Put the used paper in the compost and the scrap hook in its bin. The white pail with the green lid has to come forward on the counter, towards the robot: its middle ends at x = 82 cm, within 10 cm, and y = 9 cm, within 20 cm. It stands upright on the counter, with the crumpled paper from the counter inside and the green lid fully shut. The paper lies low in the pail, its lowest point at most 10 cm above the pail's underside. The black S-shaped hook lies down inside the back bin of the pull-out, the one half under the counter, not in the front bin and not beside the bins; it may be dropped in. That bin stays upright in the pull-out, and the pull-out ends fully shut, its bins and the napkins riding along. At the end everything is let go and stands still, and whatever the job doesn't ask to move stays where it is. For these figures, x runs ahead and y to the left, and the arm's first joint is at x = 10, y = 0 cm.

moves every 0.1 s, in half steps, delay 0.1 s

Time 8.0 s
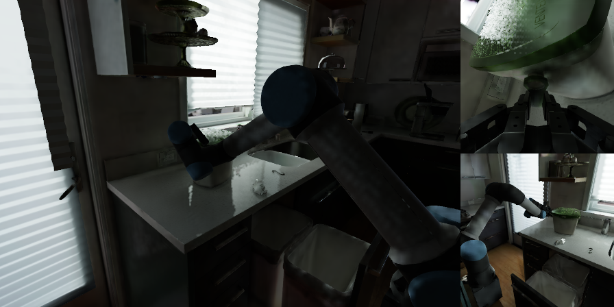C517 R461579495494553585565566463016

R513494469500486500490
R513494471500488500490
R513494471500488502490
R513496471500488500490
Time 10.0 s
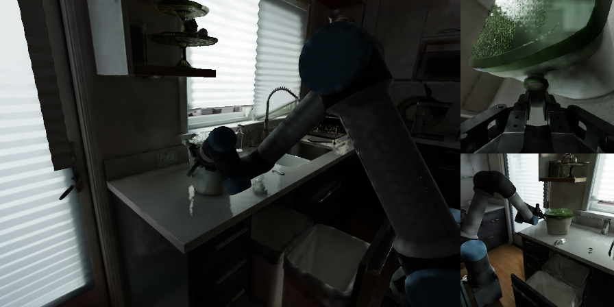C517 R474579470465553577574566488016

R515496470500488502490
R515496472500488500490
R513494471500488500490
R513494471502488500490
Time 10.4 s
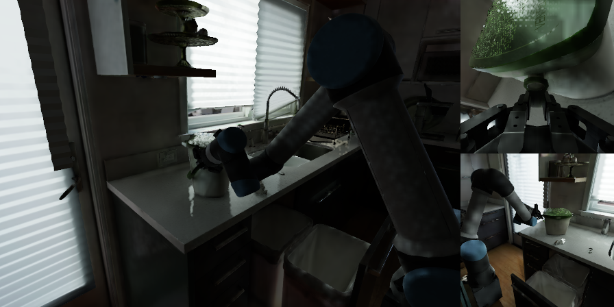C517 R477578465459554574575566493016

R513494469502488502490
R515496470502488502490
R513494471500488502490
R515494470500488500490
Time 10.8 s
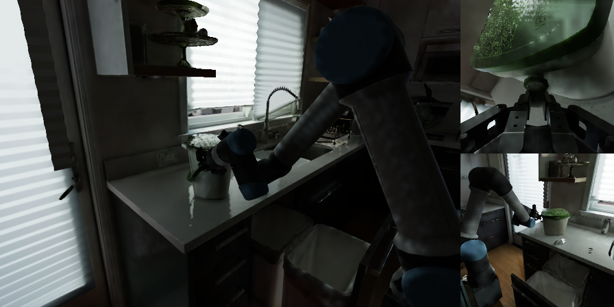C517 R480579459453553571575566500016

R513494471500488500490
R513494473502488500490
R510494479502490502490
R508494481500492502490
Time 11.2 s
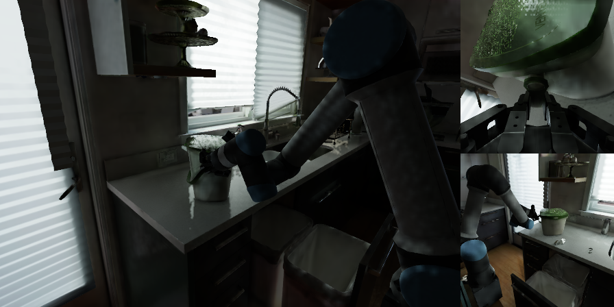C517 R482578454449553567575566504016

R507494485500494502490
R507494485500494500490
R505496489502496500522
R501496494500498500522
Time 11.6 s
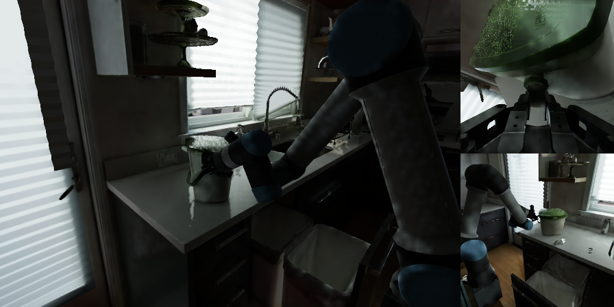C517 R483578452447553565575566507016

R500496498500498502522
R498496498500498500514
R498496500
hold
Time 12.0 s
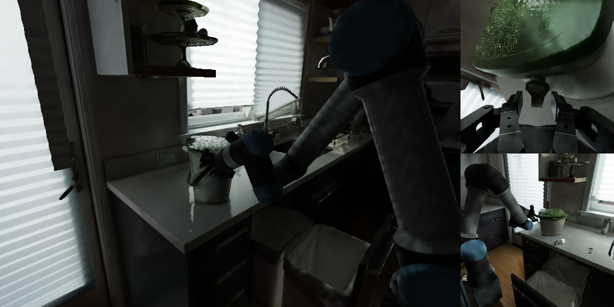C517 R483578451446553565575566508038

hold
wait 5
R513486487
R525474473
R535466464
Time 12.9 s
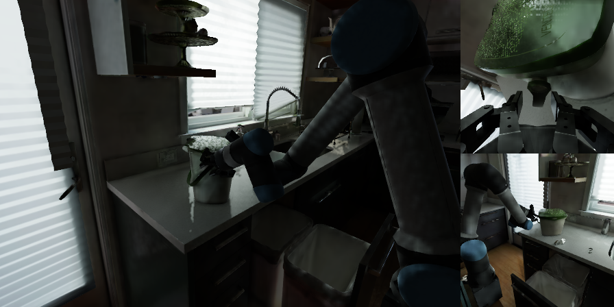C517 R484576450446553565575566508038

R535468464
R534470462500500500463
R534470462500500500463
R522482476500500500463
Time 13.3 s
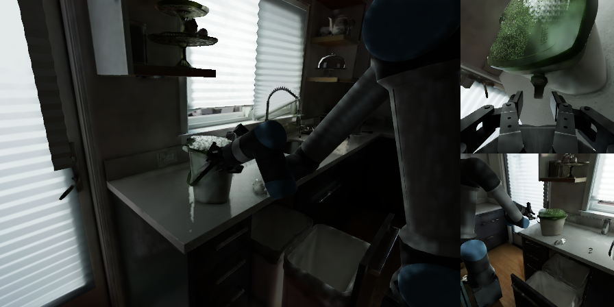C517 R491570444446553565574566508030

R509494489500500500478
R500506498498500498493
R500506498
R500506498
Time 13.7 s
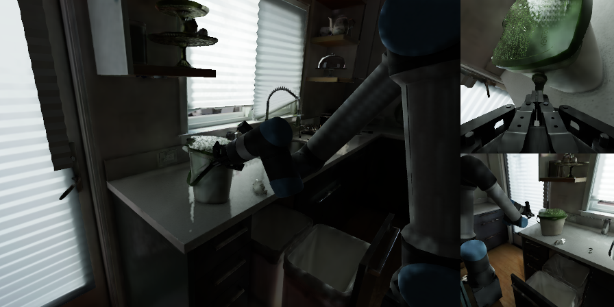C517 R492568442446553565574566508001

R500504498
R500504498
R500504498
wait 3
R502504502502500500499
R509508507508498495499
R516512515515492488499
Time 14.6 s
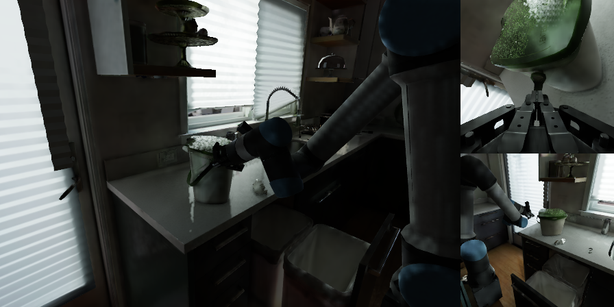C517 R493569442446553565575566509001

R524516522522488482499
R533520527528486477499
R541524530532486475499
R546524534535484470499
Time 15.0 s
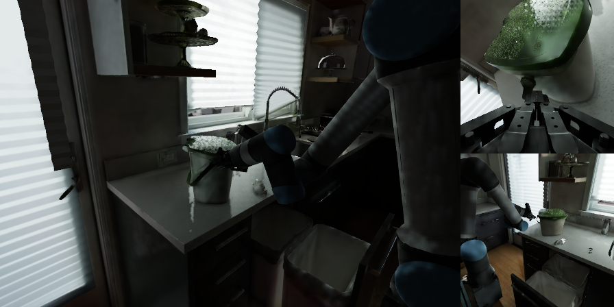C517 R498572446447549569581552525001

R550524533537482468499
R551522529537484466499
R551520525537486466499
R548518521535488466499
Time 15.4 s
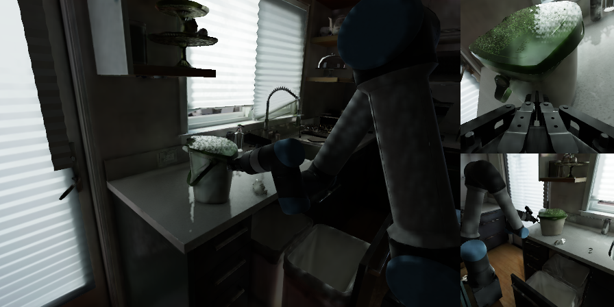C517 R505576450448544574586530542001

R544516520531488469499
R540512516525490473499
R529508511520494480499
R521504508513496489499
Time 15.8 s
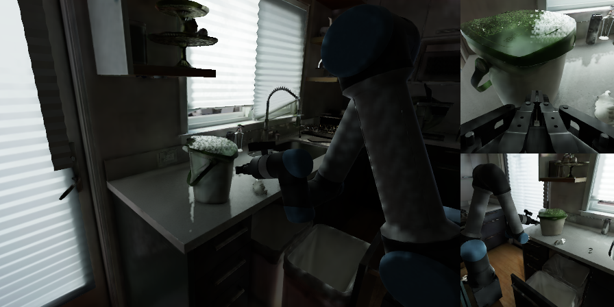C517 R513578453451539578586505552001

R511502505506498495499
R504500504
hold
hold
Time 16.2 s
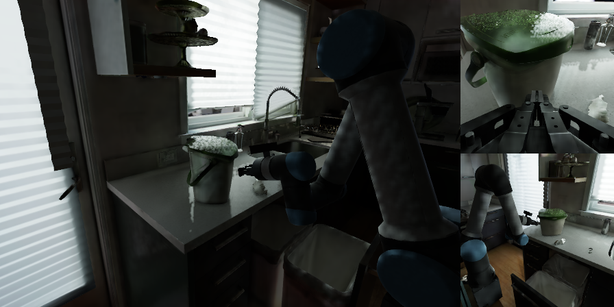C517 R515579454451538579585500553001

hold
R495496513
R490492521
R487490529
R490492521
R490490523
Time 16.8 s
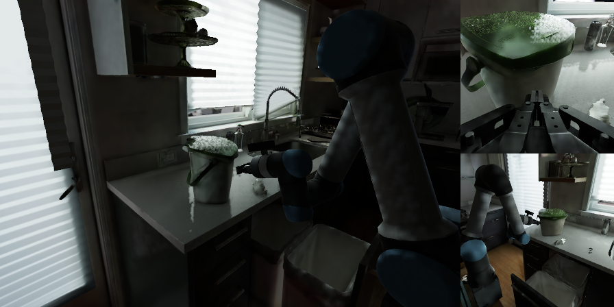C517 R513578458451538579585500553001

R490486523
R487484527
R490478521
R493474515
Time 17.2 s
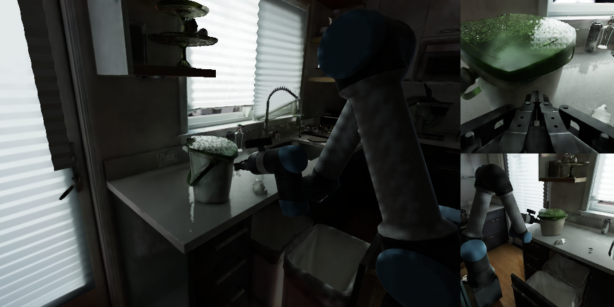C517 R511576461451538579585500553001

R499468508
R501466506
R501460506
R498454504
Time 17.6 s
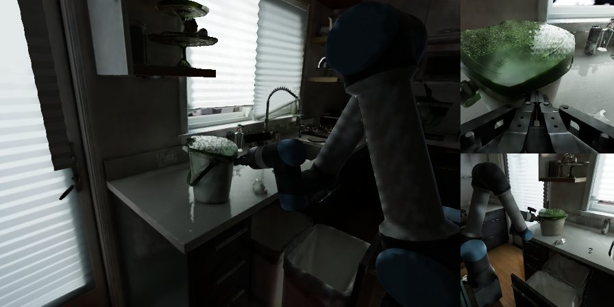C517 R510572462451538578585500553001

R496444504
R494438503
R488426503
R482418502
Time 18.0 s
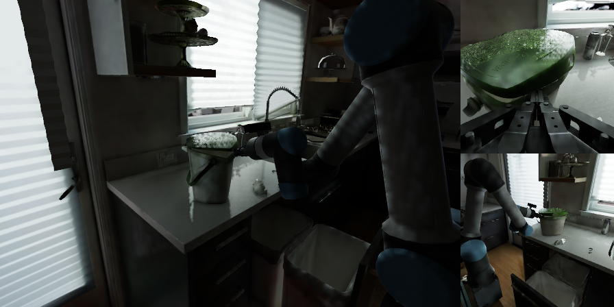C517 R510562463451538579585500553001

R472414501
R466414499
R460418498
R455420496
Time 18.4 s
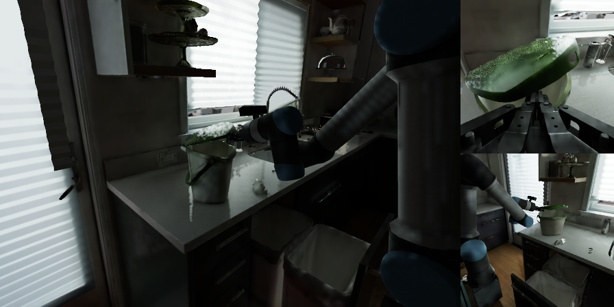C517 R504548463451538579585500553001

R451424495
R447424495
R445428495
R441432496
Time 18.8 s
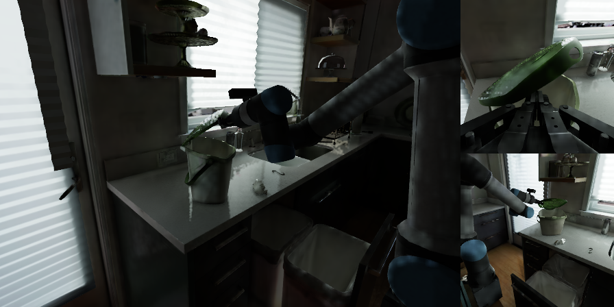C517 R496537462451538579585500553001

R437438494
R433444495
R445460493
R459474496
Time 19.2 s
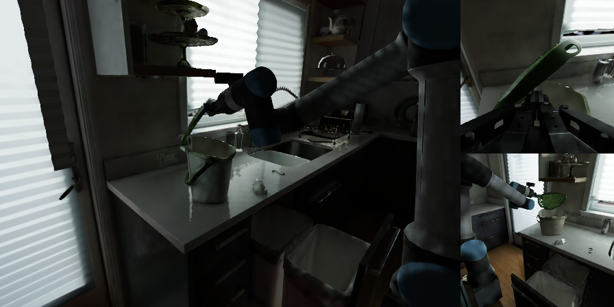C517 R484526462451538579585500553001

R470484497
R468484497
R468484497
R478490498
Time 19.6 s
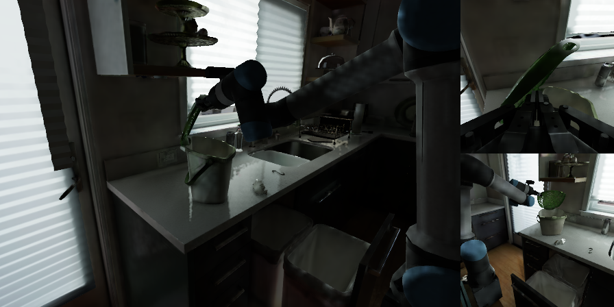C517 R478523461451538579585500553001

R478492498
R476492496
R468488497
R468488497
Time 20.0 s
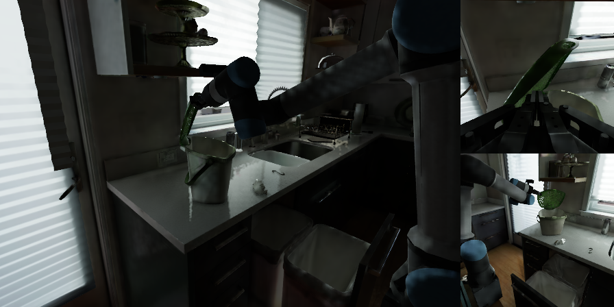C517 R474522461451538579585500553001

R466488497
R476492498
R515474490
R553454483
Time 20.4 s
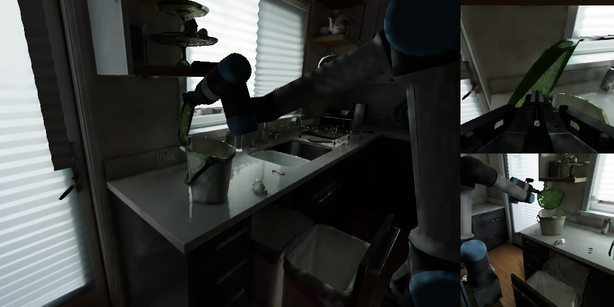C517 R470521461451538579585500553001

R574434477
R574432477
R576434476500502500540
R578434476500502500540
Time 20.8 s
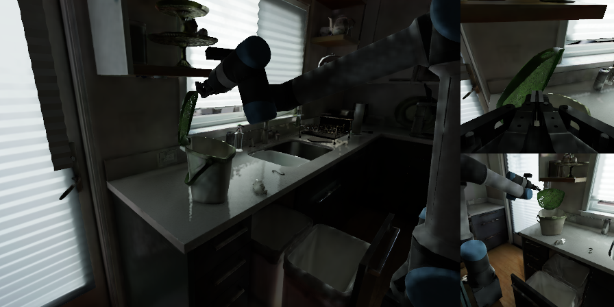C517 R482510457451538579585500553001

R551456487500500500540
R521478494500500500540
R502496500500500500540
R502498500500500500540
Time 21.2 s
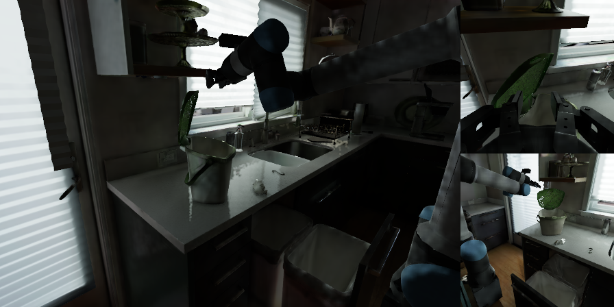C517 R490504454452538579585500552044

R502496500500500502536
R502496500500500502524
R502496500502500500512
hold
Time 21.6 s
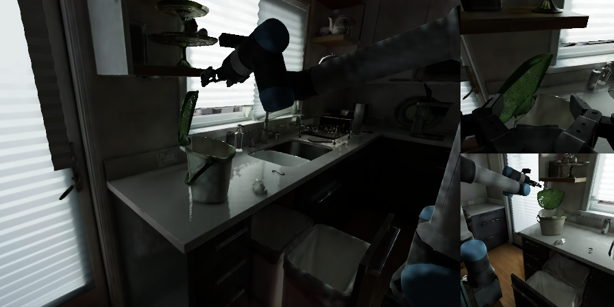C517 R490504454451538579585500552085

hold
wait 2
R501506506498500498500
R504524524493502493500
R509552549486504485500
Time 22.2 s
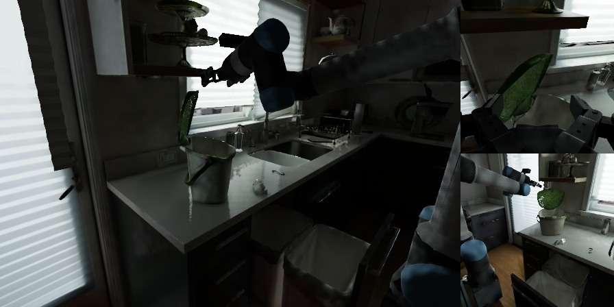C517 R490504455452539579585499552085

R518580577479506476500
R530604596473506469500
R543624606466506465500
R559640611460508464500
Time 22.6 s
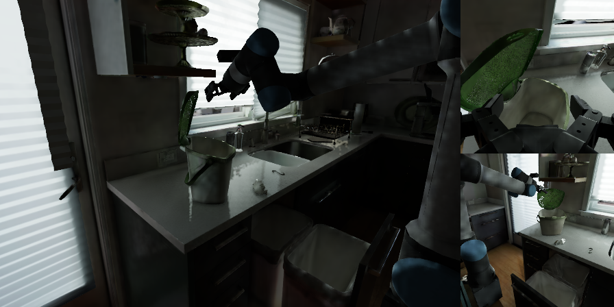C517 R495522471464559572586492550085

R577650611454508464500
R593654603450508465500
R606654592446508467500
R612648575445508471500
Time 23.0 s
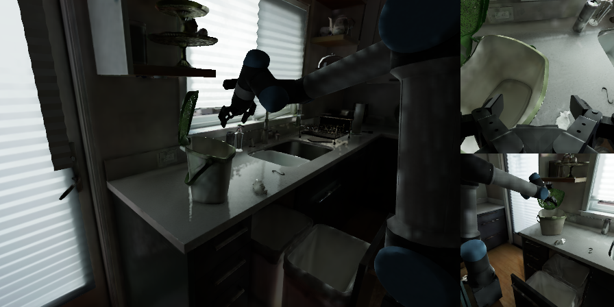C517 R509546487481581555587488549085

R619636560443510478500
R615622543446510483500
R609606529450508487500
R596588518455506490500
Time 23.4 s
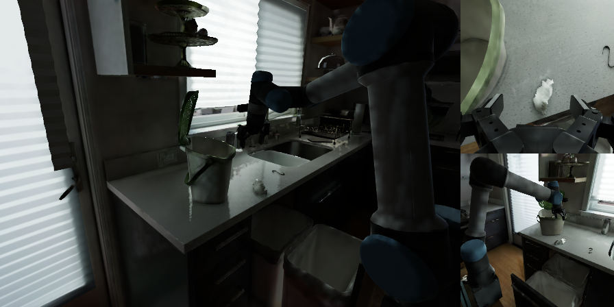C517 R532572497497598520588493547085

R579570510463506494500
R559550506472506497500
R536532502484504498500
R516514502492502499500
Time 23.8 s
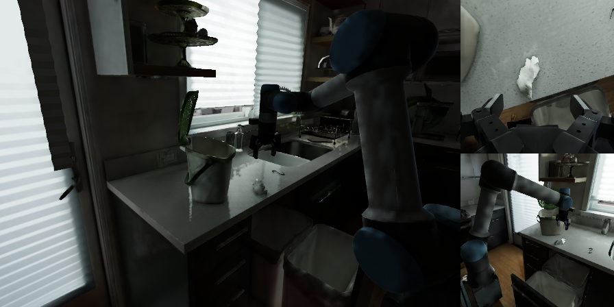C517 R543581498500600502590499544085

R504506502
R502504504
R502504504
R502504504
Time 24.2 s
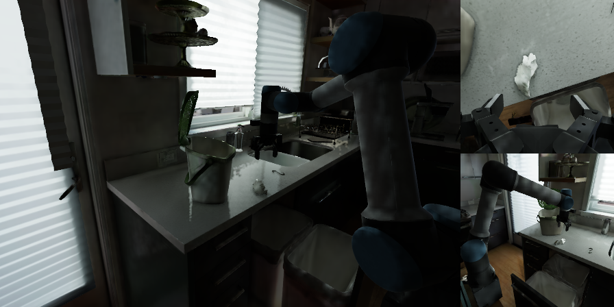C517 R545582499500600500590500544085

hold
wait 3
R497500508500490500500
R492500525500470500500
R490500539500454500500
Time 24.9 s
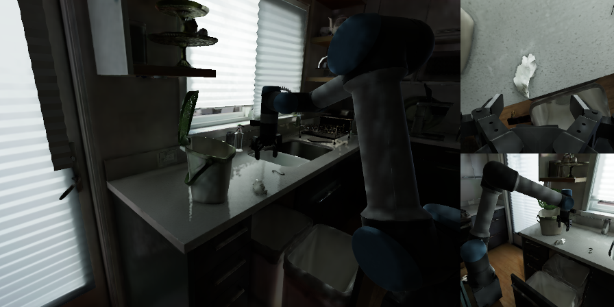C517 R544583501500600500587500550085

R489502535500456500500
R494502519500476500500
R498500504500494500500
R500500500
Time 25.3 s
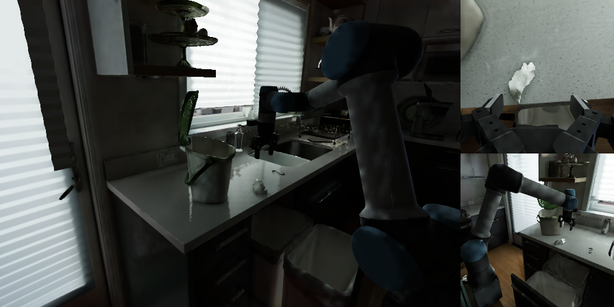C517 R543583505500600500576500565085

hold
hold
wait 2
R492542503
R478636504500498500500
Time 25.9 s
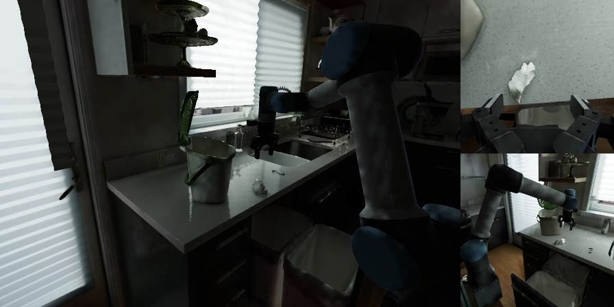C517 R543584505500600500576500565085

R467718495500496500500
R470704485
R484610483
R495530490
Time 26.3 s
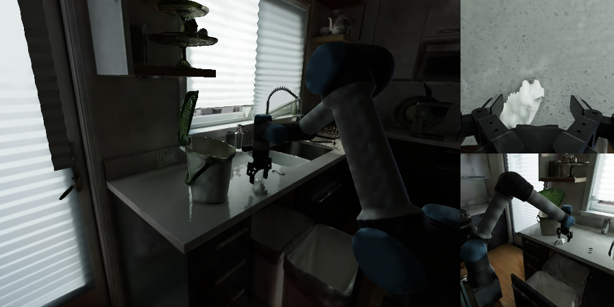C517 R539614505500600500575500566085

R497502494
R498502496
R498500496
R498500496
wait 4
R500500500500500500460
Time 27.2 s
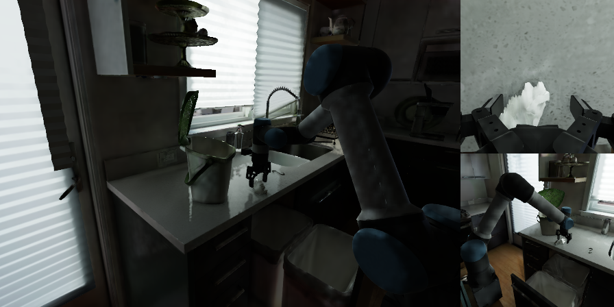C517 R539617504500600500575500566085

R500500500500500500460
R500500500500500500460
R500500500500500500460
R500500500500500500460
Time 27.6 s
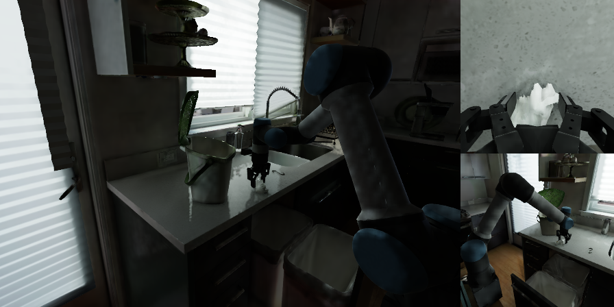C517 R538616504500600500575500566049

R500502500498500500460
R500502500498500500460
R500502500500500500460
hold
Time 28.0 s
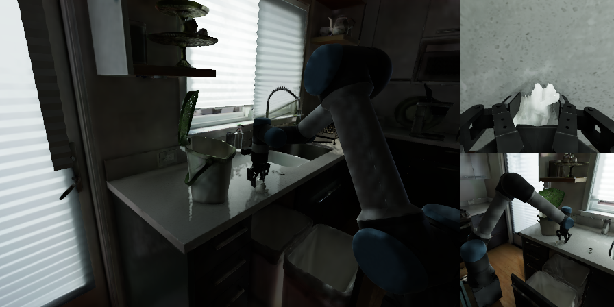C517 R538616504500600500575500566044

hold
hold
hold
R500464500
R500428498
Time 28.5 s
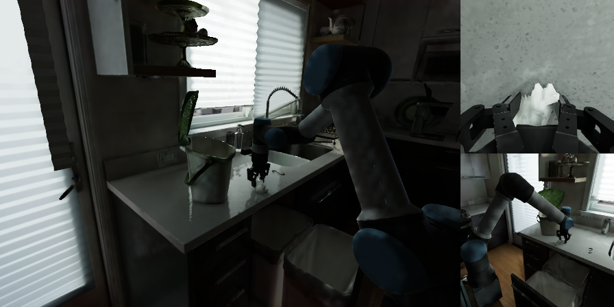C517 R538616504500600500575500566044

R487394495500512500490
R475386492500524500490
R463378490500532500490
R461378488500534500490
